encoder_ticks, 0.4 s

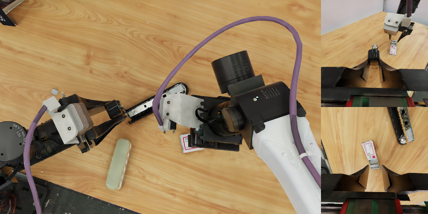R joints 37 105 77 -56 -19 -67, 260 -84 64, -12 30 -95, 96 26 -4, 40. L joints -38 48 5 35 6 1, 224 108 121, 71 -69 -15, -69 -72 0, 28. Camera 155 -3 759, 16 6 -99, 32 -95 0
2466,3238,2919,1413,1832,1286,40,1614,2592,2104,2449,2115,2058,28

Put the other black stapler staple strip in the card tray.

2517,3271,2994,1492,1903,1608,40,1614,2592,2104,2449,2115,2058,16
